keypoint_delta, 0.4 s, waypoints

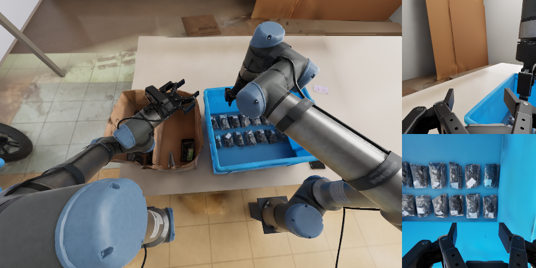R 185 544 385, 1 100 0, -99 1 -14, 63. L -21 455 393, 69 0 72, 72 -1 -69, 75. Camera 831, 4 92 39, 100 -4 0

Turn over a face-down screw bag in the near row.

done
